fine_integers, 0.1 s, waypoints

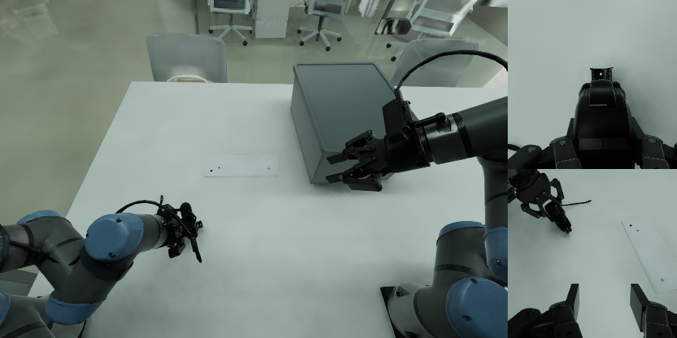R 272 -204 329, 19 68 -71, 97 -26 0, 48. L 231 181 72, 36 -10 -93, -90 -30 -32, 45. Camera 2 -5 721, 57 -5 -82, -3 -100 4
27169,-20381,32898,-20138,-15456,-8399,4755,23131,18065,7216,-23713,17654,-5401,4484

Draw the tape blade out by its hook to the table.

27167,-20373,32897,-20071,-15498,-8368,4760,23309,15642,8391,-20475,16727,-7810,2492
